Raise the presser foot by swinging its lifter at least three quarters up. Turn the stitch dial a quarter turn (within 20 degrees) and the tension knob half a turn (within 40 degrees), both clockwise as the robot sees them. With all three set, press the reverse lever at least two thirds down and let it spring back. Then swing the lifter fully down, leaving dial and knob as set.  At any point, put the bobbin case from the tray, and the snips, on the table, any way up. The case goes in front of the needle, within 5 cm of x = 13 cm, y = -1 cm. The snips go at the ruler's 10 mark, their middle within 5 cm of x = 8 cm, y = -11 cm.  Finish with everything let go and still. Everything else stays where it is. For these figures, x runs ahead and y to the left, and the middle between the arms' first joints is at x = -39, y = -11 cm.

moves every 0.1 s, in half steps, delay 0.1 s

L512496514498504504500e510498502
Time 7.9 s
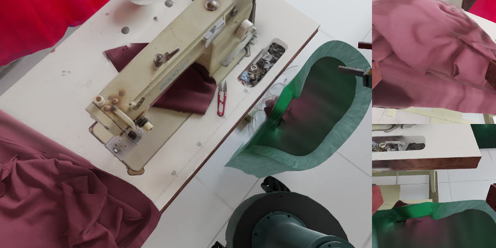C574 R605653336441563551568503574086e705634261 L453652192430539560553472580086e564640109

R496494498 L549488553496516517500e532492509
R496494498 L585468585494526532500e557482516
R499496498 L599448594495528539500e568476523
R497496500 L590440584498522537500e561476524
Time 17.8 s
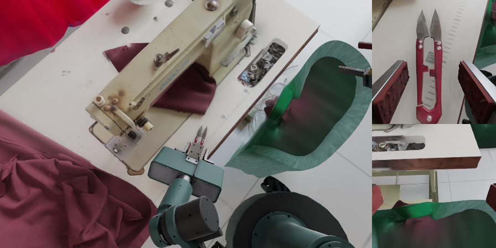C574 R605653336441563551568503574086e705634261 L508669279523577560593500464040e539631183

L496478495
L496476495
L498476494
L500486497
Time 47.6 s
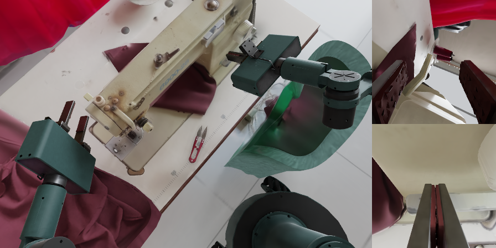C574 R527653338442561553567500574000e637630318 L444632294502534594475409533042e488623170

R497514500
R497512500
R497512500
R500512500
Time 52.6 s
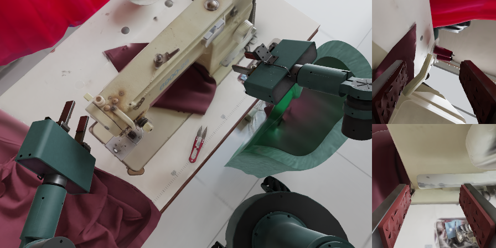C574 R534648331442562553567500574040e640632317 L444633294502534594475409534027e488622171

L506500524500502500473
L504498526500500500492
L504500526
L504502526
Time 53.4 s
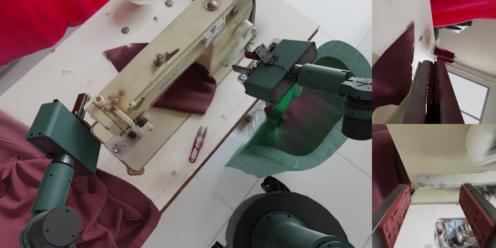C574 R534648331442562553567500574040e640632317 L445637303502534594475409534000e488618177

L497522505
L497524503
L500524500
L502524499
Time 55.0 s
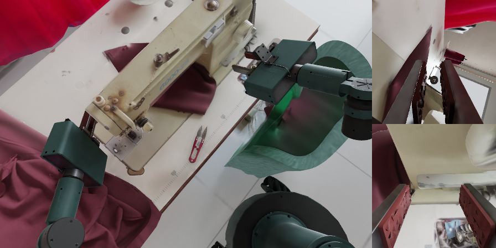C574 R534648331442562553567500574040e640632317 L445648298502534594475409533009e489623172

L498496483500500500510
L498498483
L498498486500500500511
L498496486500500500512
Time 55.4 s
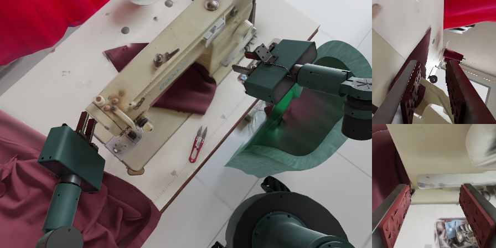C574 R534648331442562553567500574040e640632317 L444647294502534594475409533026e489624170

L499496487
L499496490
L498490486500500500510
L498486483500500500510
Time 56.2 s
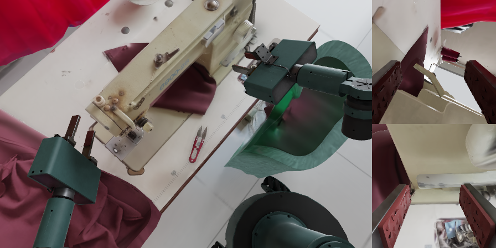C574 R534648331442562553567500574040e640632317 L444642289502533594475409533050e490627165

hold
hold
R504506507500500497500e501500502
R514518525497502487500e500496506
R529532541493504477500e495492512
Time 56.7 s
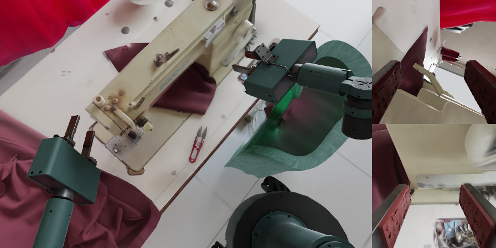C574 R535651332445565552567498574040e639632317 L444642288502533594475409533050e490627165

R541544549488504468500e495490515
R552546550481500463500e495488518
R558544542475498463500e494486521
R559538531471494464500e493484522
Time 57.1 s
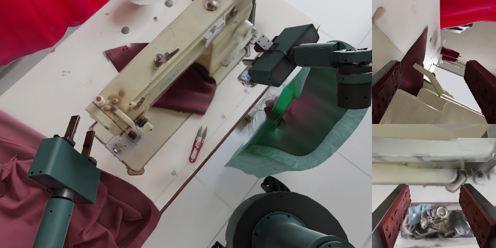C574 R546661342465584542565490575040e639630320 L444642288502533594475409533050e490627165

R556528515469490468500e493484519
R548518500468488475500e495486518
R537510494470486481500e495488515
R527504492477488489500e496490511
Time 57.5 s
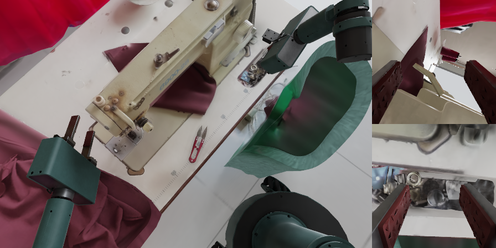C574 R557665343481597517555496583040e638627324 L444642288502533594475409533050e490627165

R515500492486494493500e498494507
R505500496495498497500e497498503
hold
hold
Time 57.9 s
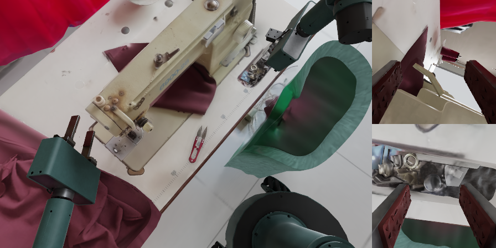C574 R559666343483598511553500585040e637626325 L444642288502533594475409533050e490627165

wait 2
R497510500500500500495
R496522501500500500495
R497524500500500500494
R497524500500500500494
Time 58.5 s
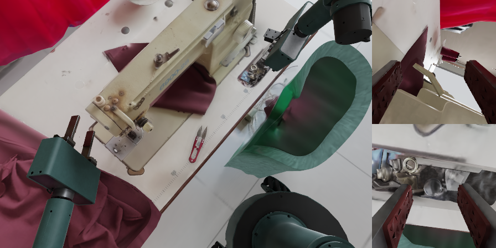C574 R558668343483598511553500585034e637626325 L444642288502533594475409533050e490627165

R497524500500500500495
R499520498e511496509
R500518500e513494512
R503518503
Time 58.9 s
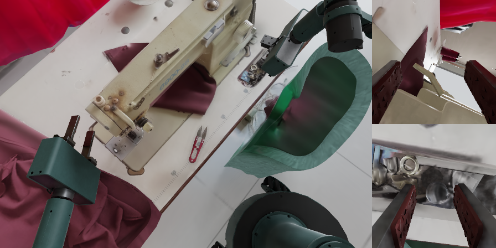C574 R558673342483598510552500585030e639627325 L444642288502533594475409533050e490627165

R500512500
hold
R500500500500500500495
R500500500500500500495
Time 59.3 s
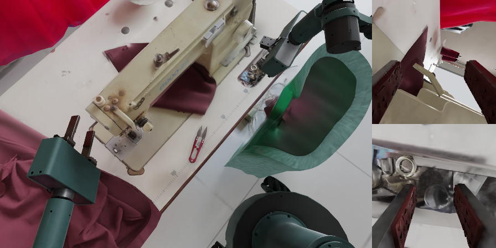C574 R557674343482598511553500585027e639626326 L444642288502533594475409533050e490627165

R500500500500500500494
R500500500500500500494
R500500500500500500494
R500500500500500500494
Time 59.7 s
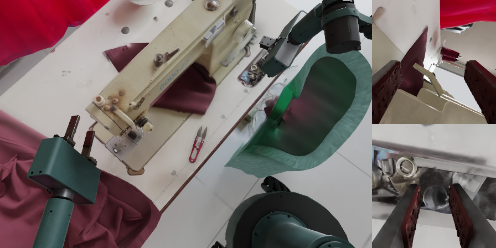C574 R557674343482598511553500585021e639626326 L444642288502533594475409533050e490627165

R500500500500500500494
R500500500500500500495
R500500500500500500495
R500488500500500500507
R500476500
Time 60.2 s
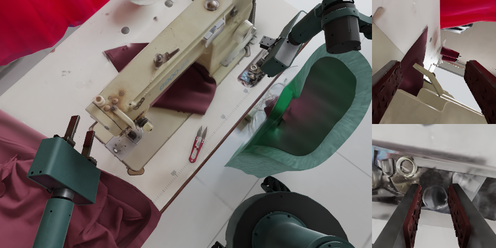C574 R558674343483598511553500585021e639626326 L444642288502533594475409533050e490627165

R500472497
R500474497
R502474496
R502474493e499488514
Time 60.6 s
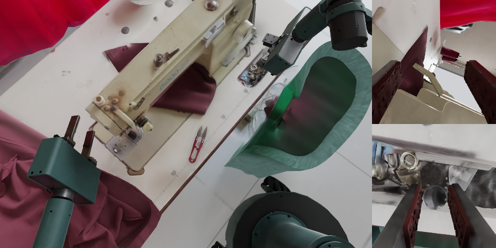C574 R559669342484598511553499585021e638625327 L444642288502533594475409533050e490627165

R502474493e499488514
R502474496
R500474494
R502474493
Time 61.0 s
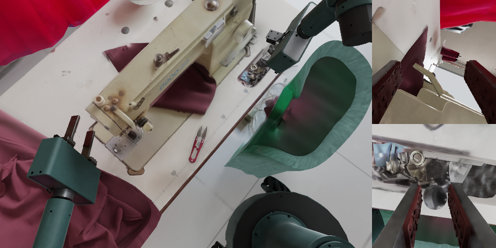C574 R559663341484598511553499585021e637623329 L444642288502533594475409533050e490627165

R502474493
R500472494
R500484497
hold
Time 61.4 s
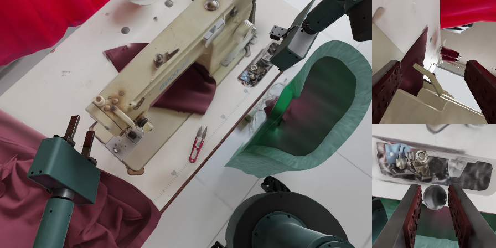C574 R559658340483598511553499585021e636622329 L444642288502533594475409533050e490627165

hold
hold
R484504488498498501500e492498497
R443514454497490503500e464494486
R395522411494480505500e432486472
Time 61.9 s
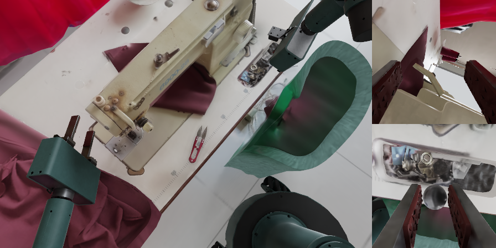C574 R554659335482598509550501586021e631620327 L444642288502533594475409533050e490627165

R362526374494474508500e406474457
R345524349496472511500e393462442
R343518337499470511500e386452428
R352510338503472513500e389442416
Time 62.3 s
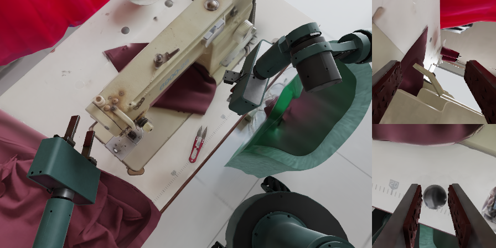C574 R526665309475597502534507594021e614615318 L444642288502533594475409533050e490627165

R364498348509476516500e402438410
R381488371512480519500e421440410
R402480397512482519500e441448418
R427476426510486515500e460460434
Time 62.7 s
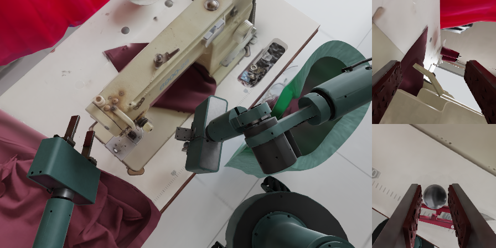C574 R495663276461592503515503599021e594602299 L444642288502533594475409533050e490627165

R457482458508494509500e478476460
R485492483e494492487
R499498496
hold
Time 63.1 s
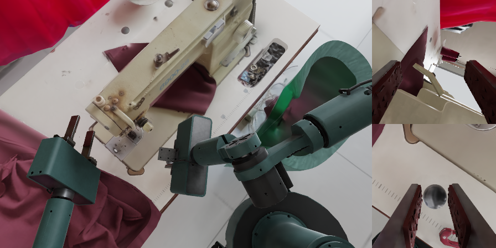C574 R490661271457590505512500599021e590598292 L444642288502533594475409533050e490627165

hold
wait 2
R496510501
R491518502
R490520501
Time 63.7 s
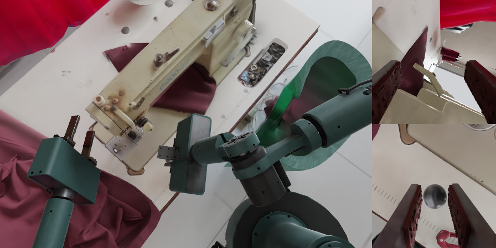C574 R489662272457590506513500599021e590598291 L444642288502533594475409533050e490627165

R490520501
R491520502e502514472
R493520501e503514470
R497520497
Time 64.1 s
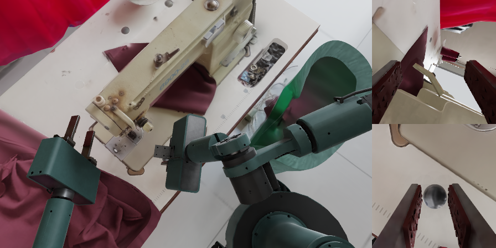C574 R487667273457590506512499599021e589599286 L444642288502533594475409533050e490627165

R499516498
R499510498498500501520
R500502497498500501520
R500500500500498500508
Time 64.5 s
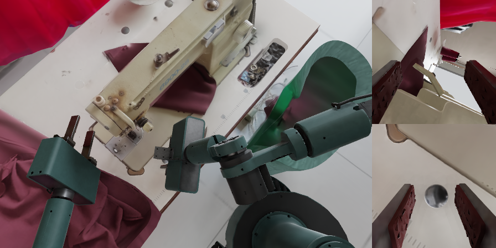C574 R486669272456590505512500599040e590600284 L444642288502533594475409533050e490627165

hold
hold
hold
R503490500
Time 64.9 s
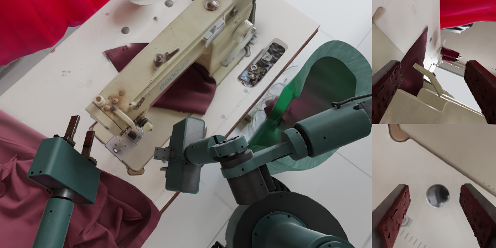C574 R486669272457590505511500599040e590600285 L444642288502533594475409533050e490627165

R507480499
R508478501
R508478501
R508480501e505510506
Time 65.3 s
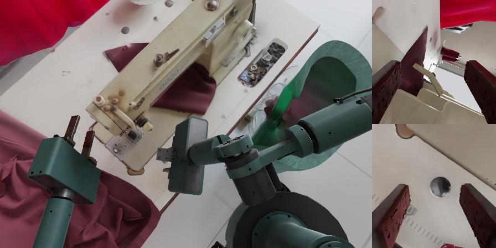C574 R489666271457590504511501599040e590601288 L444642288502533594475409533050e490627165

R508480501e507512502
R510478499500500500509
R511480498500500500509
R513480499500500500509
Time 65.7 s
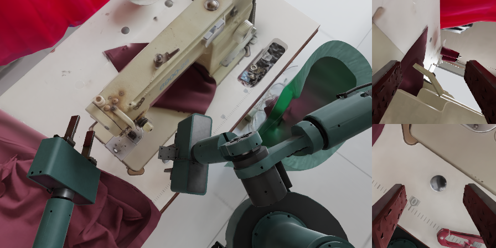C574 R490660271456590505511500599049e591602290 L444642288502533594475409533050e490627165

R513480499500500500506
R511482501500500500507e507512499
R511480501500500500506e506514495
R507490496
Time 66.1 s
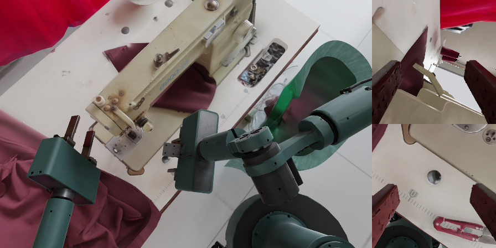C574 R493656272457590505512500599060e593604292 L444642288502533594475409533050e490627165

R502498499
hold
hold
hold
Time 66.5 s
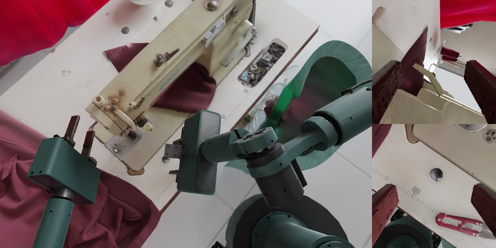C574 R493655271456590505512500599060e593604292 L444642288502533594475409533050e490627165

hold
hold
hold
hold
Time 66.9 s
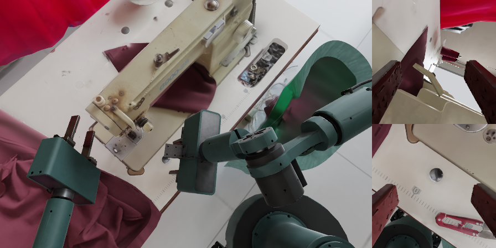C574 R493655271456590505512500599060e593604292 L444642288502533594475409533050e490627165

hold
hold
hold
hold
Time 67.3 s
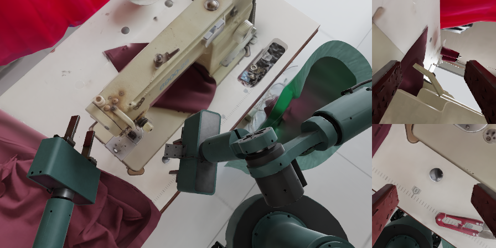C574 R493655271456590505512500599060e593604292 L444642288502533594475409533050e490627165

hold
hold
hold
hold
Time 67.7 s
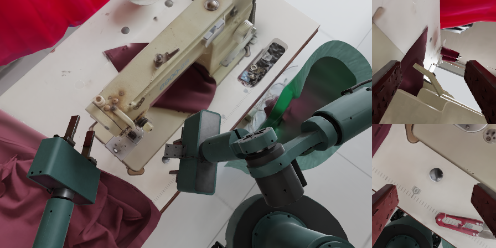C574 R493655271456590505512500599060e593604292 L444642288502533594475409533050e490627165

done
